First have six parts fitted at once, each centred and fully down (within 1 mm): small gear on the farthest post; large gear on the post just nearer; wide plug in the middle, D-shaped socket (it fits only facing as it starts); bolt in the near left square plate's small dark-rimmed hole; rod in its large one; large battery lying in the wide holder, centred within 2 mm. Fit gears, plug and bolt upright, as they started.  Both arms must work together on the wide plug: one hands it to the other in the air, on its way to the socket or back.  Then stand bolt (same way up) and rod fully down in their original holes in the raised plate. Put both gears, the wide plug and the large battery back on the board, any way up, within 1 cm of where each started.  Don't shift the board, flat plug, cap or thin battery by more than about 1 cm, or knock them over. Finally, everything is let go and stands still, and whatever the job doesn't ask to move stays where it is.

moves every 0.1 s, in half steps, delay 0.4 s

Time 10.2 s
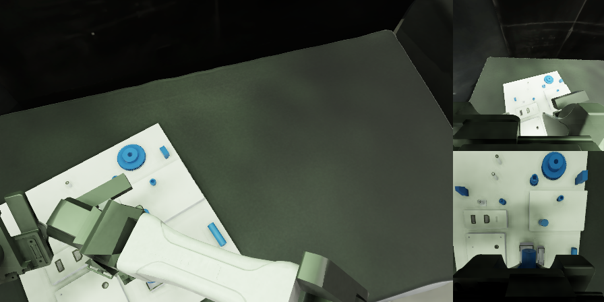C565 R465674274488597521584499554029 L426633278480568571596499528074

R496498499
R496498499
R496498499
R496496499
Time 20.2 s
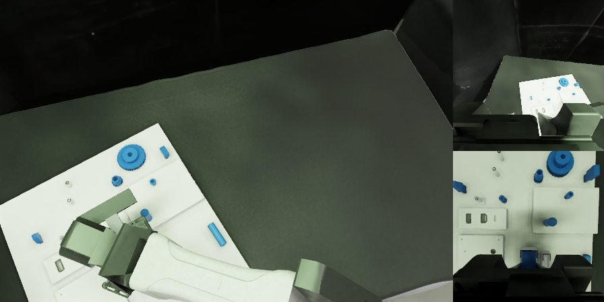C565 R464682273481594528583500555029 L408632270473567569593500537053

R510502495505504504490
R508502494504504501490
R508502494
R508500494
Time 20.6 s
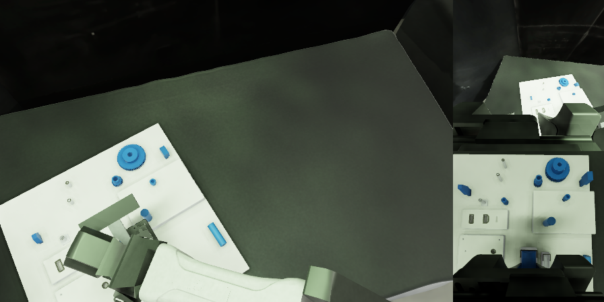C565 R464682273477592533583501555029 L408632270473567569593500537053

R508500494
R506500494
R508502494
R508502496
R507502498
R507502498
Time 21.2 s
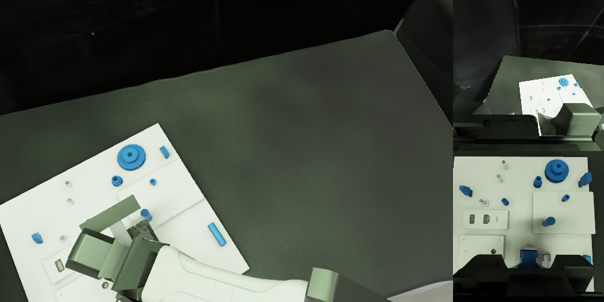C565 R464682273476591534583501555029 L408632270473567569593500537053

R508502496
R506502496
R506502496
R505502498
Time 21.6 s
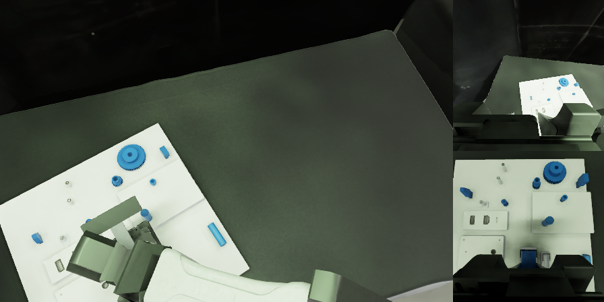C565 R464682273476590536584501554029 L408632270473567569593500537053

R505502498
R505502498
R503500497
hold
R503500499500500500516
R503500499500500500516
R503500499500498500515
R494500500
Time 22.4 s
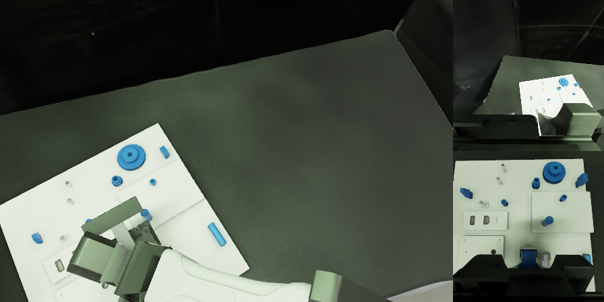C565 R464682273476590536584501554029 L408632270473567569593500537053

R492500497
R492500497
R492500497
R494500500
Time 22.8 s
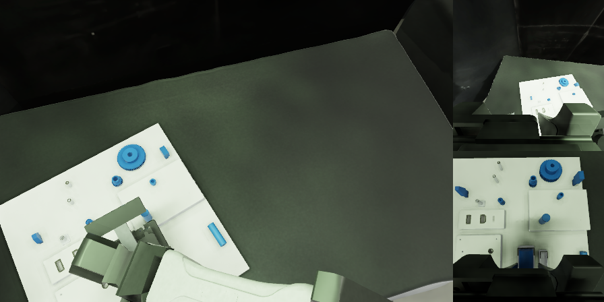C565 R466682272478590537585500552044 L408632270473567569593500537053

R492486499501498504505
R489472500501498509505
R487454502502500513500
R486436503505500517500
R482418504507500522500
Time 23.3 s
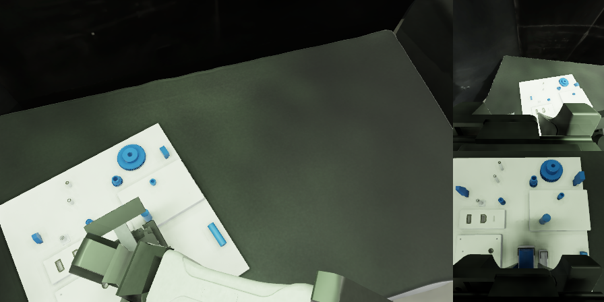C565 R466682272478590537585500553044 L408632270473567569593500537053

R483410505508500524500
R511420517508500518500 L508510513498502499500
R540434529510500514500 L518518528496504499500
R539454529507500509500 L516520527
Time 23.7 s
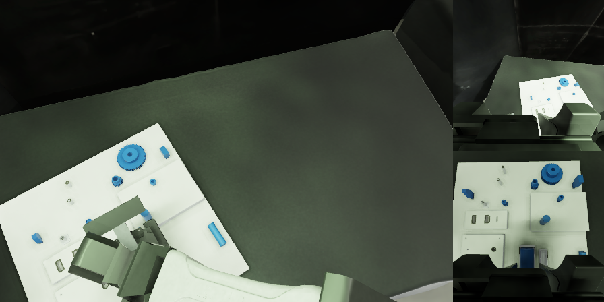C565 R466679272475589537584502554048 L408632270473567569593500537053

R548466538508500507500 L523526538496506499500
R556474539510498508500 L528532546496506501500
R572476543511498506500 L536542555492508499500
R553472536508498507500 L528540540492504497500
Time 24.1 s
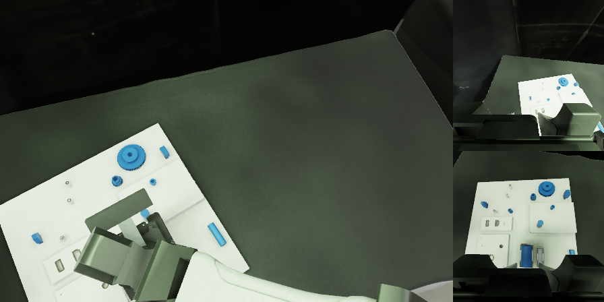C565 R469669274468586540584506555048 L409633272474568569593499536053

R550470537510496508500 L526542541492504497500
R555474537510496508500 L529540549494506500500
R571476540511496506500 L541548557490508499500
R553478536509496505500 L531538543492506499500
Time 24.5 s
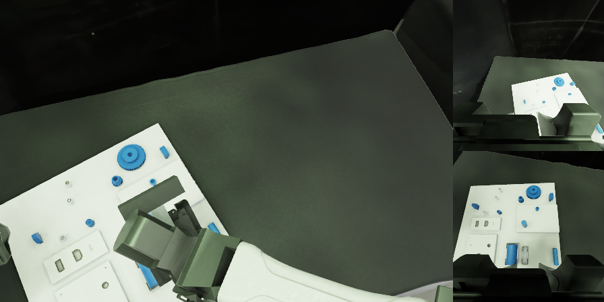C565 R479667279467584543584505555048 L414637280478569569595500531053

R551476535511496506500 L527530548496504501500
R555478537510494508500 L528522559499506502500
R571478540511496506500 L537530568497508501500
R552478533509496505500 L531526549496506501500
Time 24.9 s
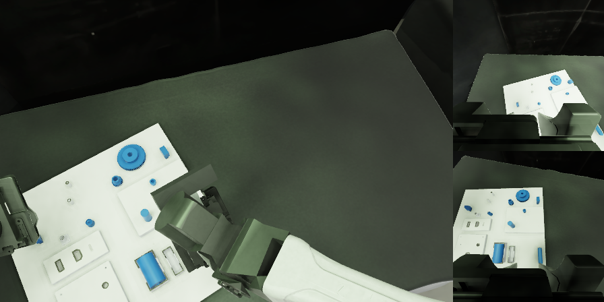C565 R490666285465581546583505555048 L419645287483573566597500526053

R548478532509494505500 L529528549496506501500
R554480534510492508500 L530524558497506501500
R569480539511494506500 L537530568497508501500
R551480531511494506500 L532528552496508501500
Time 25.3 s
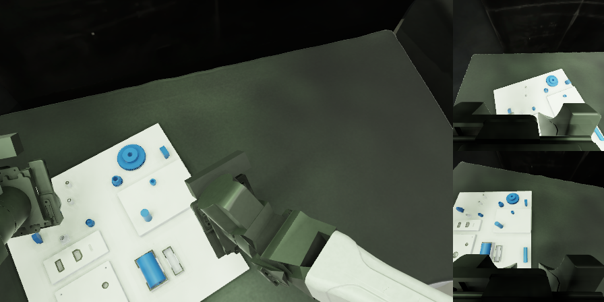C565 R501664291463579550583504555048 L425651296486575564598500522053

R548480532511492506500 L532530552496508501500
R556482535511492506500 L532528558497508501500
R569480539511494506500 L540534567496510501500
R549480530511492506500 L535530551496508501500
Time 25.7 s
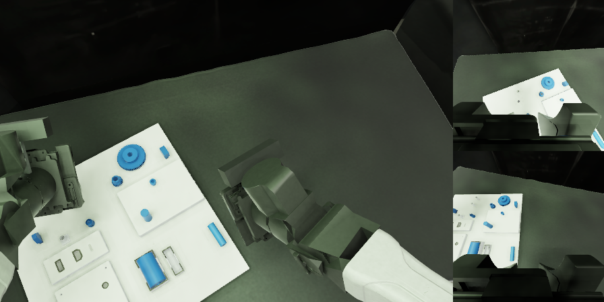C565 R512663296462576552583503556048 L430656304489578562599500517053

R547480529511490506500 L535532551496508501500
R554480532511490506500 L536532555496508499500
R567480539513492505500 L543538564494510500500
R547480529511492504500 L537536545494508500500
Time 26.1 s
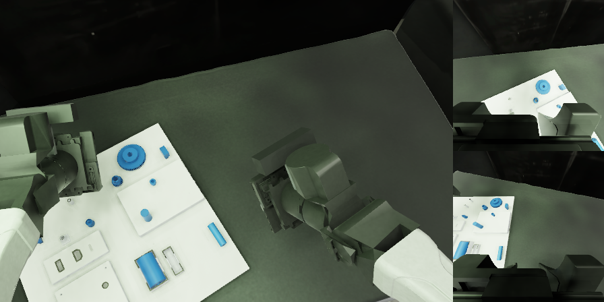C565 R523662302460573555583503556048 L435662313493579560599500512053

R539482527511490504500 L533538537494508500500
R537482526511490506500 L528534534494506500500
R541482527511492504500 L528534535496506499500
R534484523509492503500 L529534527496506499500
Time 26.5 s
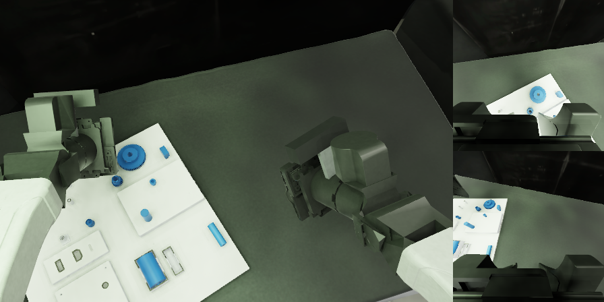C565 R533661307459570558583502556048 L440666322496581559600500507053

R525484520508492503500 L526532522496506499500
R519486519508494503500 L523524519496506499500
R515486518508496503500 L520520516
R515486518505498504500 L519520513
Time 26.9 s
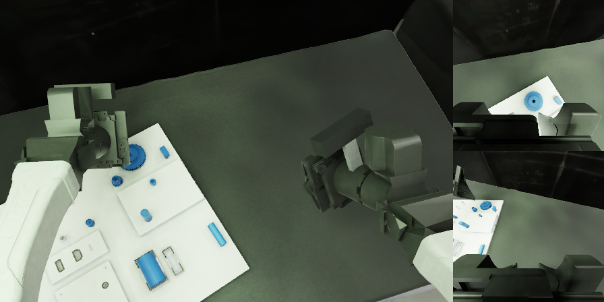C565 R542660311456568559581502559048 L443672328497582557600500504053

R515488518 L520522509
R516488521 L520526509496504499500
R514488520506498502500 L520526509496504499500
R512486521 L518522509
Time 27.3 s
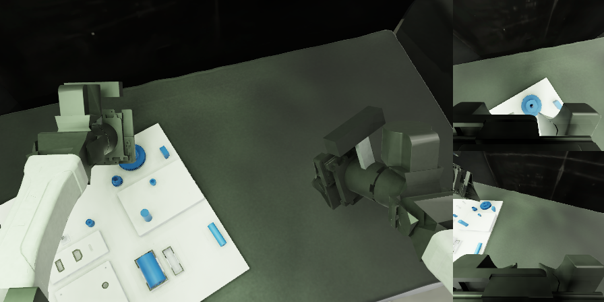C565 R545659312454566560580501560048 L444674331498582557600500503053

R508484518 L517516506
R504486518 L515510505
R502486518 L514508507
R503486516 L515508505
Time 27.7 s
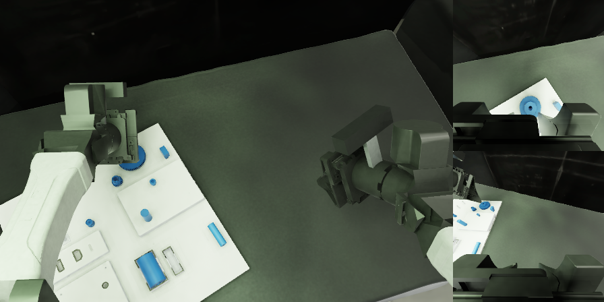C565 R547659313453565560580501560048 L445677331498583556600500503053

R503486516 L512510502
R503486516 L508508501
R503486516 L502504501
R501484515
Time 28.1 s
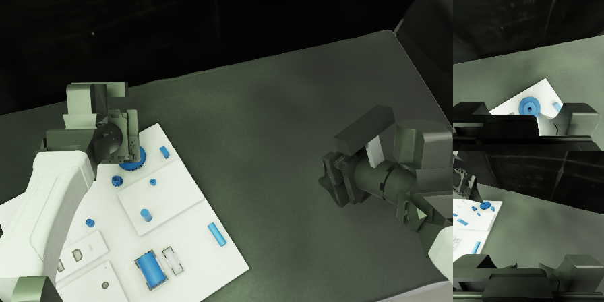C565 R547659313453565560579501561048 L446677332499583556600500502053

R500484513
R500490506
R499496502
hold
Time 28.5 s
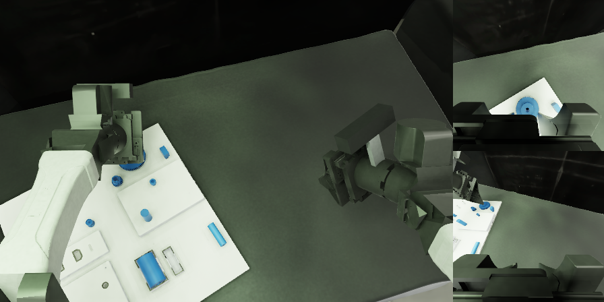C565 R548659314453565560579501561048 L447679332499584555600500502053

hold
L501506503
L502514505
L504520508
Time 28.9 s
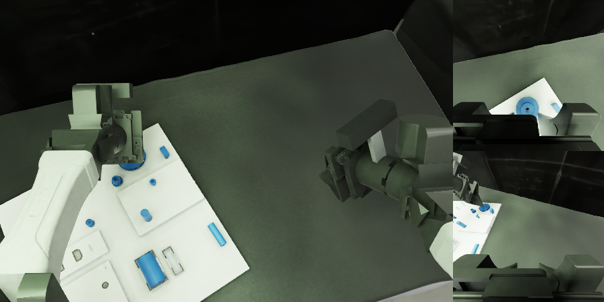C565 R548658315453564561579500561048 L447678332499583555600500502053

L504522506
L504522506
L502518505
L502518505
L502514501
L503512499
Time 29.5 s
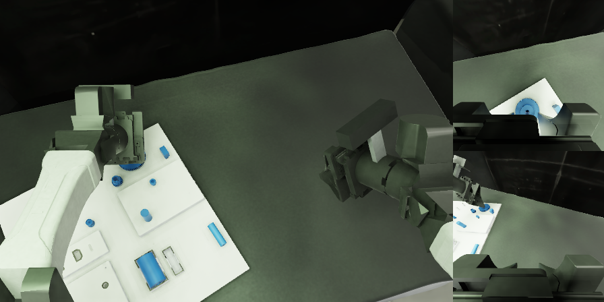C565 R548658315453564561579500561048 L447681333499584555600500502053

L501508498
L501508496
L501508496
L501508496
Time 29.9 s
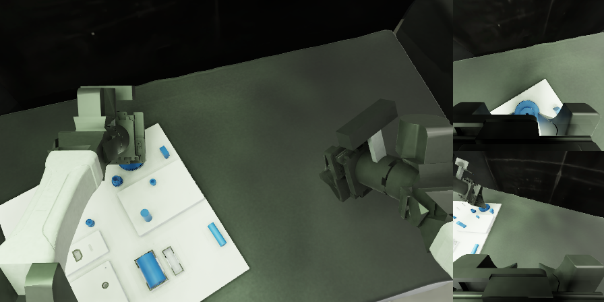C565 R548657315453564561579500561048 L447683334499583555600500502053

L501508496
L501510496
L502510494
L502508494
L500508494
L500508494
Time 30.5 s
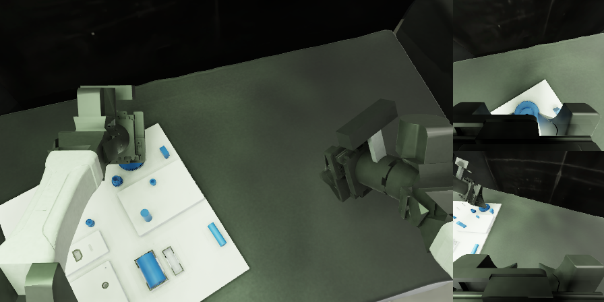C565 R548657315453564561579500561048 L447682334499583556600500502053

L500508494
L500508494
L499504496
hold
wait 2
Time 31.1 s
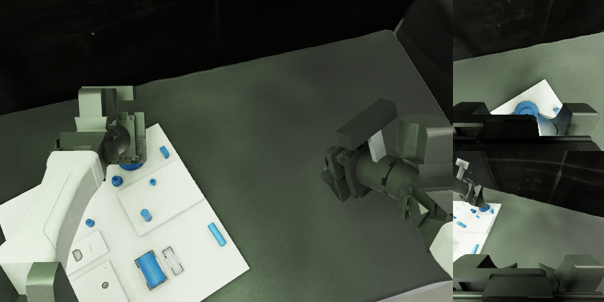C565 R548657315453564561579500561048 L448683334499583556600500502053

L500500500500500500460
L500500500500500500460
L500500500500500500461
L501500498500500500471
L500500500500500500471
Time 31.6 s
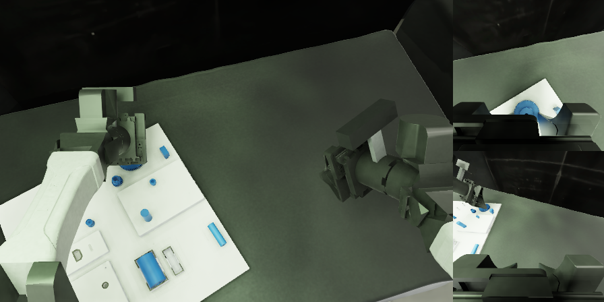C565 R548657315453564561579500561048 L448684334499583555600500502046

L501500498500500500471
L500486500503500499490
L501472503504500499490
L501450504509500499490
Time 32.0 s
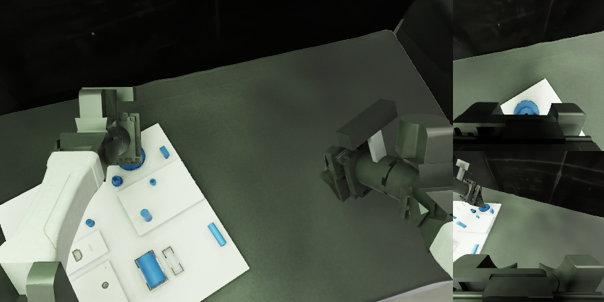C565 R548657315453564561579500561048 L447683334499583555600500502030

L500426506515500501490
L499398508521500501490
L500368511525500501490
L480366491530496500490
L460378471529490502490
L461408471521490501490
L446438466518486502490
L433458457518482502490
L424464439516480502490
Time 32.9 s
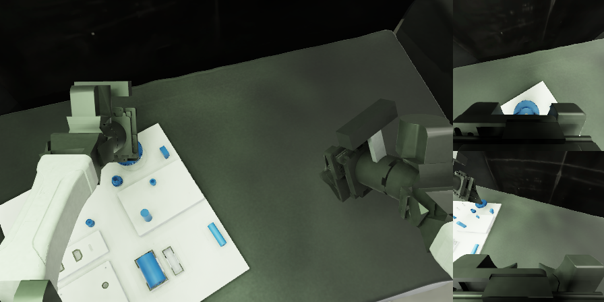C565 R548657315453564561579500561048 L447674333499579561600500502030

L435454456516484502490
L434446457520484503490
L434446457524482504490
L427452442522480504490
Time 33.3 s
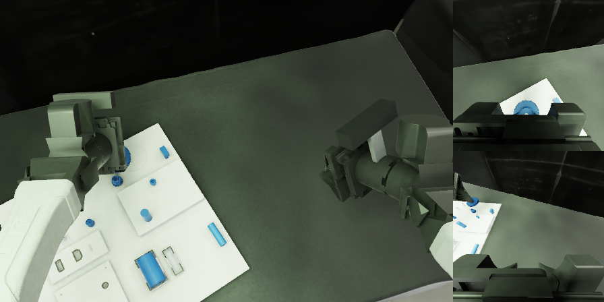C565 R548657315453564561579500561048 L440672324495576565600500508030

L437454456518484502490
L445468463516486503490
L454478473516488503490
L460486471514490503490
